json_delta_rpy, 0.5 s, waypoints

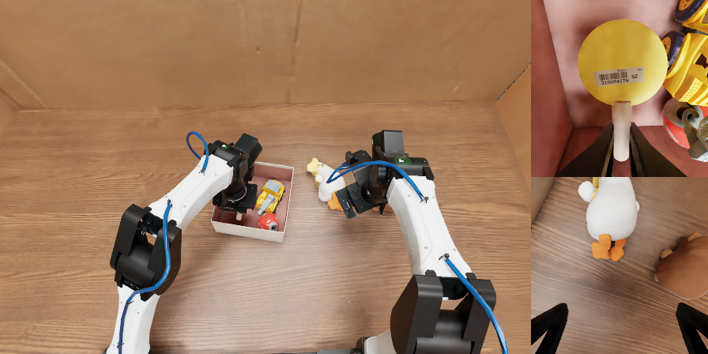R 364 -273 147, 21 2 -98, 38 -92 6, 92. L 371 27 64, -8 -6 -99, -16 -98 7, 13. Camera 51 -33 903, 44 -1 -90, -2 -100 0

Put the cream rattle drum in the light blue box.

{"right": {"position": {"x": 0.1, "y": 0.0, "z": 0.0}}, "left": {"position": {"x": 16.5, "y": -7.3, "z": -40.1}, "rotation": {"roll": 1.1, "pitch": 2.0, "yaw": -0.5}, "grip": 0.08}}
